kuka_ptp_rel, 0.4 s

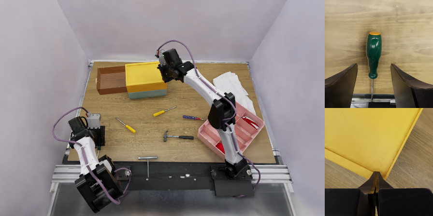R joints 35 132 127 -40 0 -1, 487 35 168, 57 41 -71, 57 -82 0, 0. L joints 34 52 25 -38 16 30, 160 380 47, 48 1 -88, 1 -100 0, 52. Camera -156 50 961, 49 -1 -87, 0 -100 1

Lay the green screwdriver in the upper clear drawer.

R: PTP_REL {A1 0.04, A2 1.62, A3 4.97, A4 -6.18, A5 0.09, A6 -0.18}
L: PTP_REL {A1 -0.04, A2 2.63, A3 -2.70, A4 4.74, A5 0.34, A6 0.69}
L: GRIP(52.4)
